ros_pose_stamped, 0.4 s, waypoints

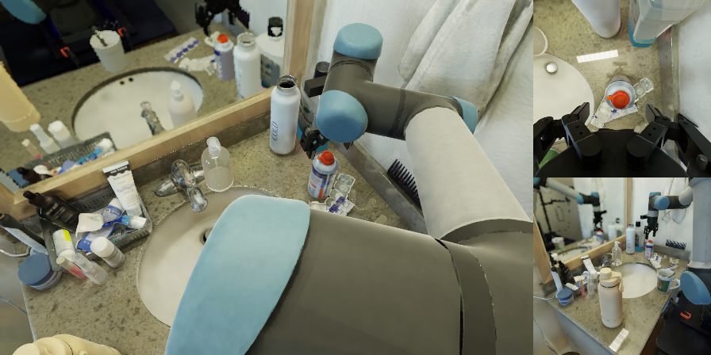R 512 -371 179, 0 0 -100, -21 -98 0, 85. Camera 185 19 806, 45 -30 -84, -53 -85 2
pose: {position: {x: 0.5116, y: -0.3712, z: 0.1794}, orientation: {x: 0.994, y: -0.106, z: 0.001, w: 0.002}}
gripper: {position: 0.0847}

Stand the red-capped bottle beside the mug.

pose: {position: {x: 0.5128, y: -0.3741, z: 0.1181}, orientation: {x: 0.994, y: -0.106, z: 0.000, w: 0.001}}
gripper: {position: 0.0849}
